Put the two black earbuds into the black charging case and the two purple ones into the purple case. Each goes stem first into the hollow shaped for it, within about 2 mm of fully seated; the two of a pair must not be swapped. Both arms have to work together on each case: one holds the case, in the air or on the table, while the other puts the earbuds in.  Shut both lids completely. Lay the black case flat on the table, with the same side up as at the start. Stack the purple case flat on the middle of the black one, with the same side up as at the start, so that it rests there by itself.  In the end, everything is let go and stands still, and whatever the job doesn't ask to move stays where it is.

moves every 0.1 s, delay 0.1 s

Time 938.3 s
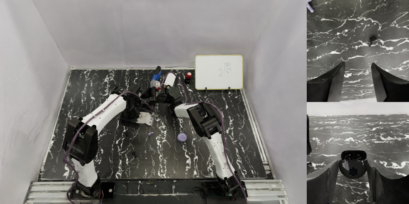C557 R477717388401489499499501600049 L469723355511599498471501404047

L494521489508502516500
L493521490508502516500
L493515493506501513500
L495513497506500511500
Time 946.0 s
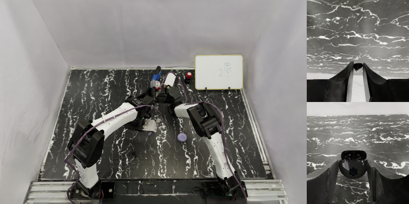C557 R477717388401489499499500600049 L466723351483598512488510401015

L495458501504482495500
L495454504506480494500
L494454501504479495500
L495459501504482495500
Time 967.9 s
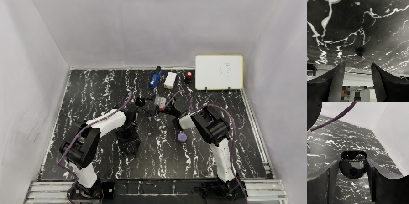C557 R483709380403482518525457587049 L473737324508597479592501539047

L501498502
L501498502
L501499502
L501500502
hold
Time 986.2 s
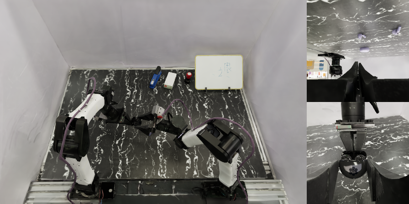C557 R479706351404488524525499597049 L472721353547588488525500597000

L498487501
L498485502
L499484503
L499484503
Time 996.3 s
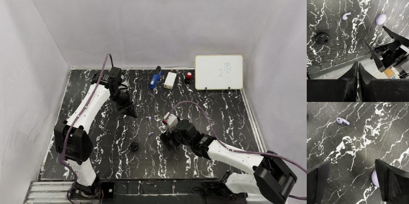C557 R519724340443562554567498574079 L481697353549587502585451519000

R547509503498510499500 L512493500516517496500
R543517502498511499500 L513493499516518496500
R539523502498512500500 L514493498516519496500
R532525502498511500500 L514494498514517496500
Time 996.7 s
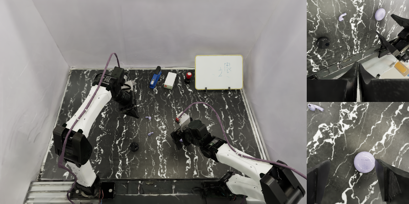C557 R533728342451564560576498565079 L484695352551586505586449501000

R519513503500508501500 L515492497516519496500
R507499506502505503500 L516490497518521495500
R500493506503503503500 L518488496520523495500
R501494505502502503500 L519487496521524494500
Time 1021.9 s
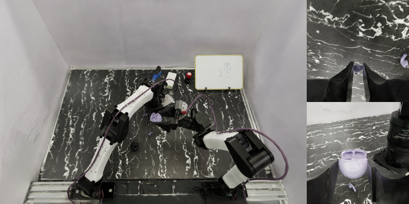C557 R503697352404490527527500596049 L495735376510599505536501407015

R502495497 L495452513507475491500
R502495499 L494448514508473491500
R502495499 L494447514508472490500
R503496500 L493448511508471491500
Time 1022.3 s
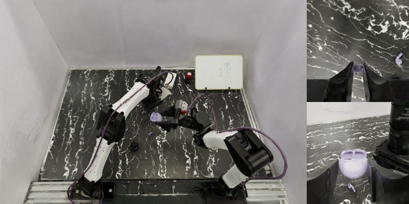C557 R503697352404489525525500597049 L493729378512599509553502415015

R503497501 L493449509507471491500
R502498501 L493449509508471491500
L493450508508471492500
L492450507508470492500
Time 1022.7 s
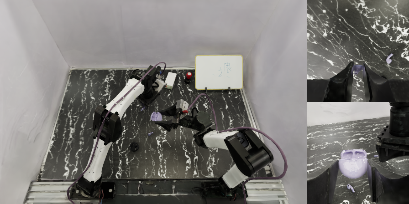C557 R504696352404488525525499597049 L491720380516597516575499434015

L492450505509470493500
L491451504509470493500
L491452502509470493500
L490454500509469494500
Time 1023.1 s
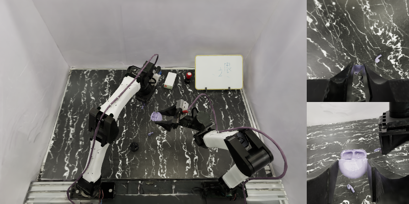C557 R504696352404488525525499597049 L491711380517596523589495455015

L491459497508469494500
L492464494507469495500
L493468492506470495500
L495469491507470495500
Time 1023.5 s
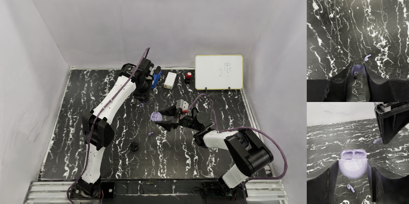C557 R504696352404488525525499597049 L490701378516594531597490480015

L495470489507469495500
L497470488507469495500
L499470488508469494500
L499473488508469494500
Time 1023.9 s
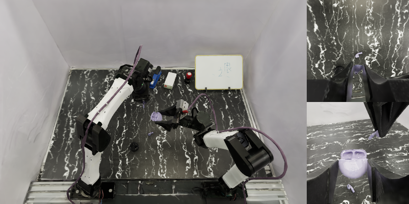C557 R504696352404488525525499597049 L489696374512592536599485506015

L498477486508469495500
L499477487508469495500
L499479488509469495500
L498480489508468495500
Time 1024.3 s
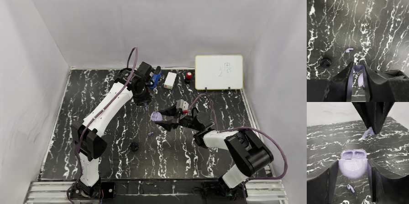C557 R504696352404488525525499597049 L491692368507591541593480531015

L497483489508468495500
R500502499 L497484490508468495500
R500502499 L497488489508468496500
L496489490508468496500
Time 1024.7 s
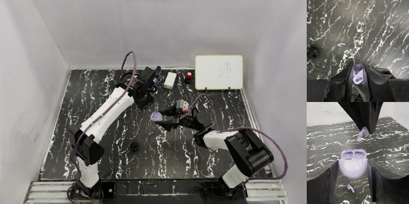C557 R504696352404488525525499597049 L493690363501590544580474553015

L496491492508468496500
L495492494508470497500
L493492497508475498500
L493493499507481499500
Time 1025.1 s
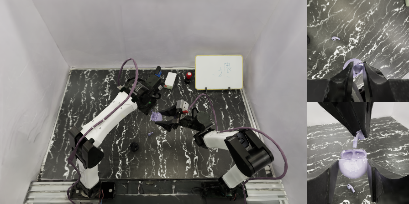C557 R504696352404488525525499597049 L495690359494589544563469572015

L493494500507485500500
L494495501507488501500
L495495501507491502500
L494492502506494502500
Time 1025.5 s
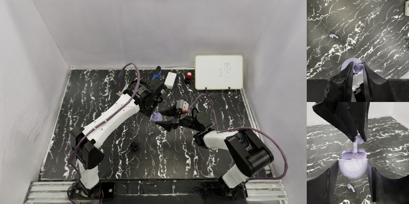C557 R504696352404488525525499597049 L496692358490589544552467579015

L493490503506495502500
L492489504506497503500
L492489504506498503500
L492489504506498503500
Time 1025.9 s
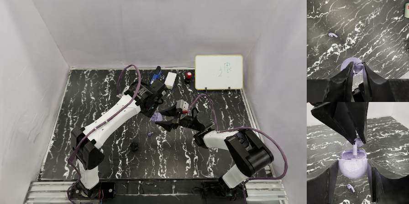C557 R504696352404488525525499597049 L496692357489589544549466580015

L492489503506498503500
L493490503505498503500
L494491502504499502500
L496495501503500502500
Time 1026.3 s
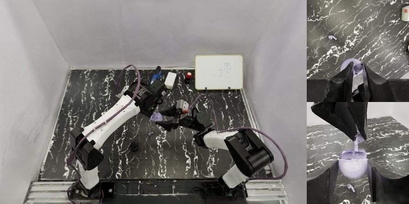C557 R504696352404488525525499597049 L495691358487587547549465580015

L499496502
L501498501
hold
hold
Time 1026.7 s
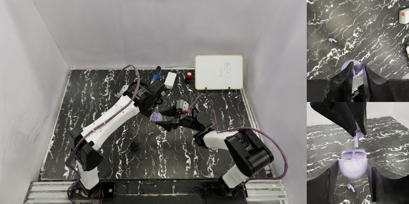C557 R504696352404488525525499597049 L494690358485586549549464579015

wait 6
L503503500500499498500
L505507499501498496500
L507509499501498496500
L507511498501499497500
L507509498
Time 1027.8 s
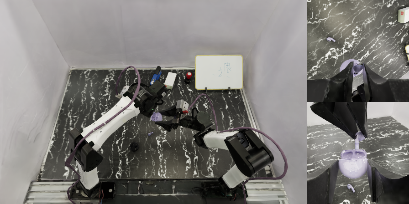C557 R504696352404488525525499597049 L495691358486586550548462579015

L506509498
L504508498
L503509498
L502508499
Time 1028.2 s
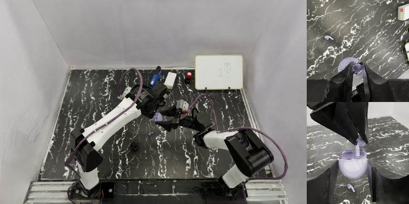C557 R504696352404488525525499597049 L497692358488585550548461578015

L501508499
L500509499
L500509499
L500510498
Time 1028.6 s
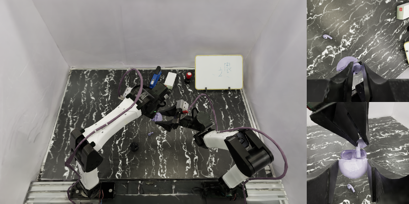C557 R504696352404488525525499597049 L498692358488585551548460578015

L499509498
L499509499
L498509499
L498509499
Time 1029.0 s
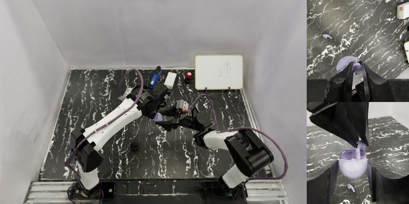C557 R504696352404488525525499597049 L498692358489585551548460578016

L498507499
L499504499
L500500500
hold
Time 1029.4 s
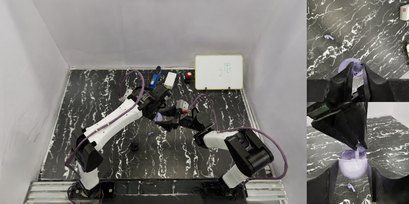C557 R504696352404488525525500597049 L498694358487586550547461579016

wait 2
L500499498
L501499497499500500500
L501499496
L502498494
L503499495
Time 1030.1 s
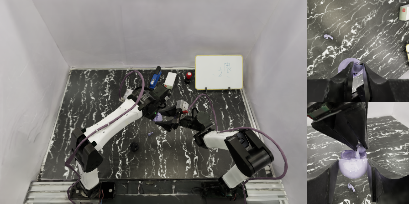C557 R504696352404489525525500597049 L498694358488586550546460579016

L502500495
L501501496
L502502497
L503503497
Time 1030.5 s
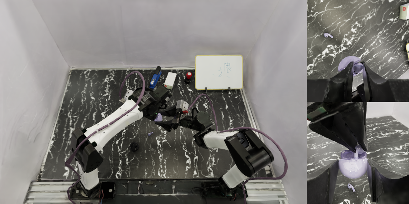C557 R504696352404488525525500597049 L499694357488586550546460579016

L504504498
L505506498
L506507498
L506508498
L507509498
